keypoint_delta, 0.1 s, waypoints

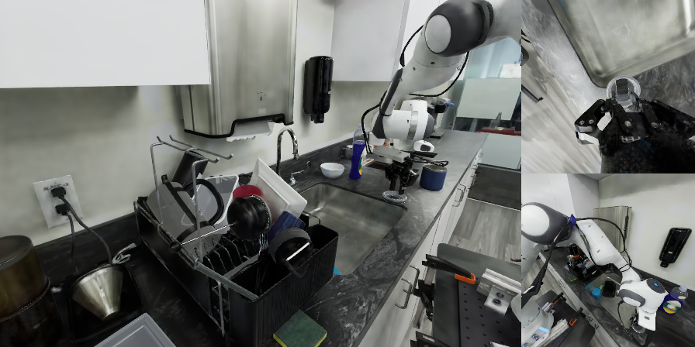R 546 416 921, 0 100 -1, -35 1 94, 39. Camera 464, 0 35 94, 100 0 0

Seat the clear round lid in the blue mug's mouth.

R500512503499500506501499497
